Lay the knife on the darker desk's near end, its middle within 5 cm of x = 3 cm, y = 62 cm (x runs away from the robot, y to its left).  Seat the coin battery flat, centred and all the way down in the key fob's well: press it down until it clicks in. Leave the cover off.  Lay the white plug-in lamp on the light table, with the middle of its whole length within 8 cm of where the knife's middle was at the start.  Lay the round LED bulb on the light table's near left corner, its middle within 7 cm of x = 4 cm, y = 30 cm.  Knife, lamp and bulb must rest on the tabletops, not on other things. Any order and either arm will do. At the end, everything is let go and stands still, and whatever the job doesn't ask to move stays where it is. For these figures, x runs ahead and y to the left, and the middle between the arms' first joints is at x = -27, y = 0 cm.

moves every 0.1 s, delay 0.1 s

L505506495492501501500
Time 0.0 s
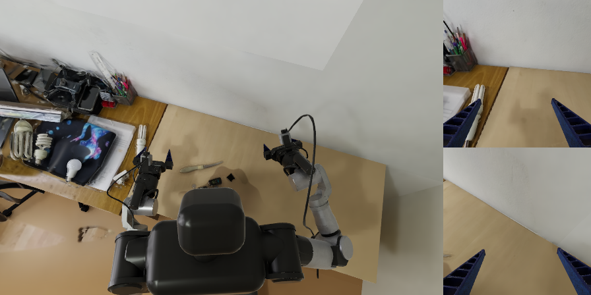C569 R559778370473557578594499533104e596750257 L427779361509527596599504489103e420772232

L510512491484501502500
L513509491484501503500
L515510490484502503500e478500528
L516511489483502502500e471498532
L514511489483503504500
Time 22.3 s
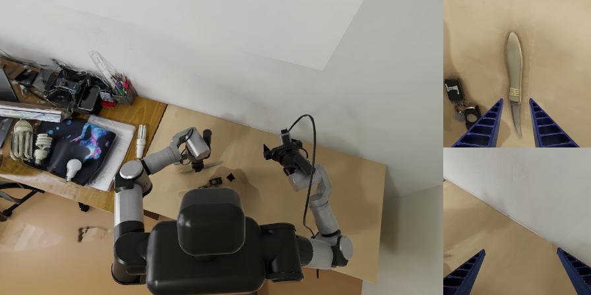C569 R559778370473557578594499533104e596750257 L469815352488599499482499598040e424733313

L498525496
L498521497
L499516498
L499512498
L500507499500500500469
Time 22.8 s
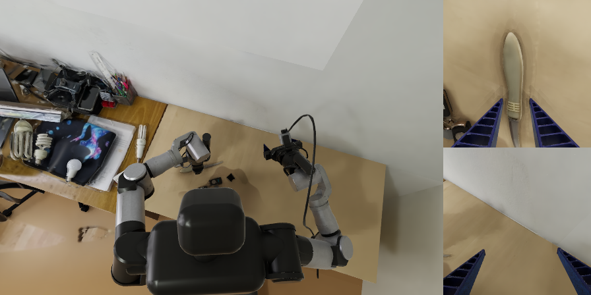C569 R559778370473557578594499533104e596750257 L469824352488599498482499598040e425736312

L500503499499500500469
L501501499499500500482
L501501499500500500487
L501501498500500500487
L501501498500500500487
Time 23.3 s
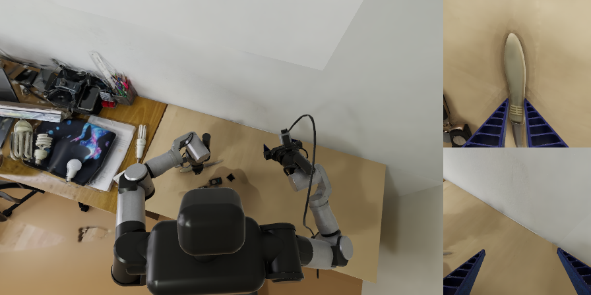C569 R559778370473557578594499533104e596750257 L469824352488599498482500598023e425736312

L500490499
L500479499
L501471502
L501470502
L501482502
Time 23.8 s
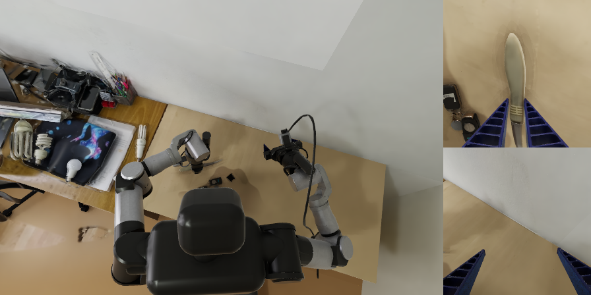C569 R559778370473557578594499533104e596750257 L468815351488599497482501598023e423733313

L501493503
hold
hold
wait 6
L489494497501501500490
L477488495501503500490
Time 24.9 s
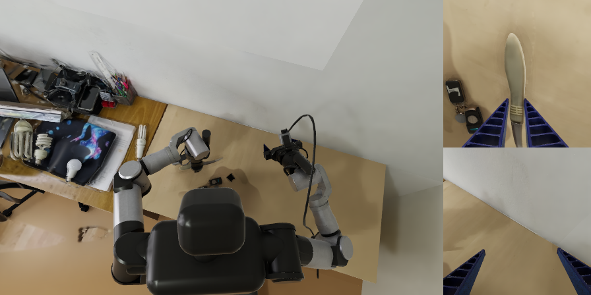C569 R559778370473557578594499533104e596750257 L467812351488599499482499598023e419731313

L471487493501503500490
L472487492501503500490
L471488492500503500490
L470488492501503500490
L469490492501503500490
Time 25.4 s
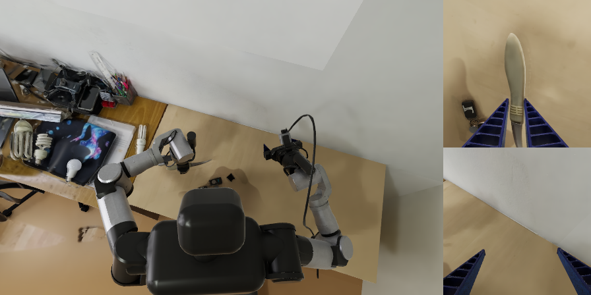C569 R559778370473557578594499533104e596750257 L451805347488599501487497599023e404727308

L469492491500503500490
L469494492501503500490
L469494492501503499490
L468496491501503499490
L467498492501503500490
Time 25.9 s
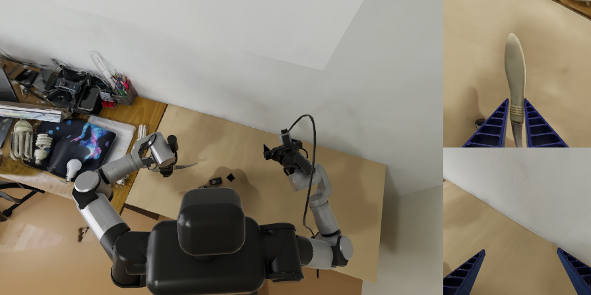C569 R559778370473557578594499533104e596750257 L434801343488599504493495600023e389722300

L468500491
L468500492501502500490
L467501492501503500490
L467502491501503500490
L468502491501502500490
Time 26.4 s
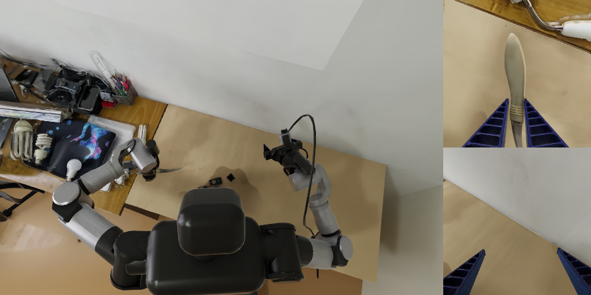C569 R559778370473557578594499533104e596750257 L417801339488599506498493600023e378716289

L468501491501502499490
L467501492501503499490
L466502492
L467502491500502500490
L466501492501502500490
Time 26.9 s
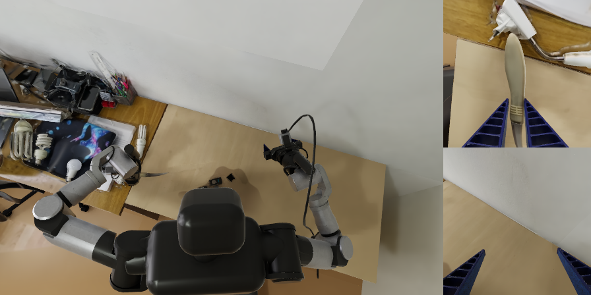C569 R559778370473557578594499533104e596750257 L400801334489599508503492600023e370709277

L465501492501502501490
L466502492501502501490
L466502492501502500490
L465502491
L464502491500501500490e496491483
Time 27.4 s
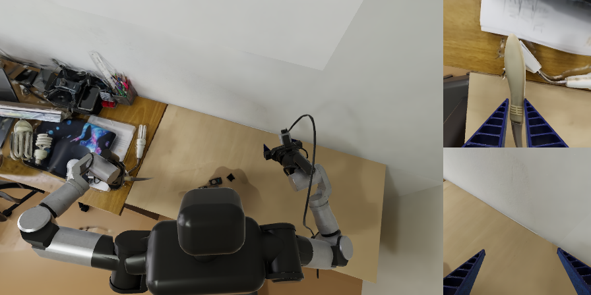C569 R559778370473557578594499533104e596750257 L383801330490599511508489599023e367702267

L464503491501502500490
L464502492501502500490
L464501491501502501490
L464501492
L464502490500501501490
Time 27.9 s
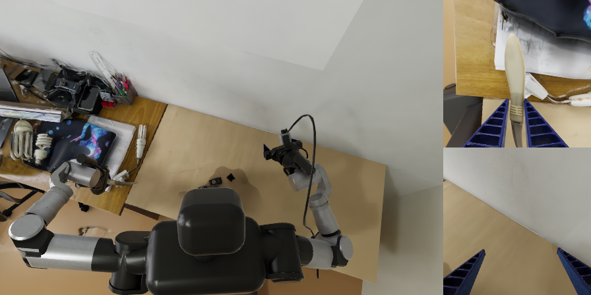C569 R559778370473557578594499533104e596750257 L366801325490599514513487598023e366696261

L464502491501502500490
L463502490501502500490
L462502490
L462502490500501501490
L465502491501502501490
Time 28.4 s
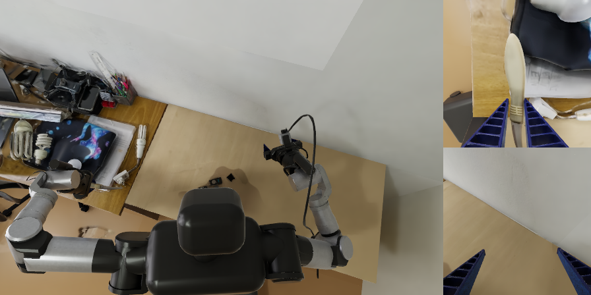C569 R559778370473557578594499533104e596750257 L349802321492598516518485597023e366695259

L466502491
L471501492500501501490
L478502493500502500490
L484502494501502500490
L485502496501502500490
